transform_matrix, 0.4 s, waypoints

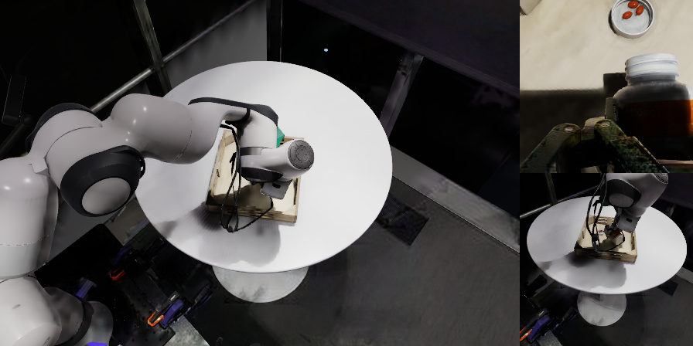R 655 -34 57, 13 45 -88, 96 -27 0, 55. Camera 198 -454 1017, 40 38 -84, 69 -72 0
matrix: 0.242 0.962 0.129 0.655 0.848 -0.274 0.453 -0.034 0.471 0.000 -0.882 0.057; gripper: 0.055

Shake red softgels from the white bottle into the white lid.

matrix: 0.256 0.958 0.129 0.651 0.849 -0.286 0.445 -0.035 0.463 -0.005 -0.886 0.032; gripper: 0.015
